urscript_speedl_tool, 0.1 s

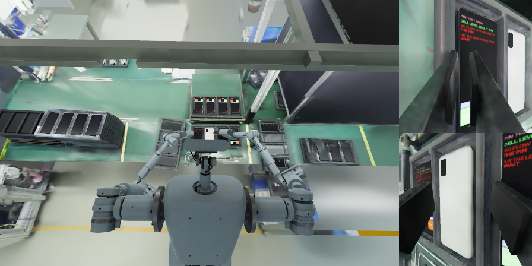R 157 1304 589, -62 70 35, 74 67 -1, 55. L -47 1317 589, 54 74 40, 81 -58 -2, 9. Camera 1359, 1 91 42, 100 -1 0

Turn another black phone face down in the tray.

speedl(in_tool([0.023, 0.129, -0.091, -1.72, 0.05, -0.62]), a=5) # right
rq_move(95) # right
speedl(in_tool([0.003, 0.000, 0.001, 0.00, 0.00, 0.00]), a=5) # left
rq_move(227) # left
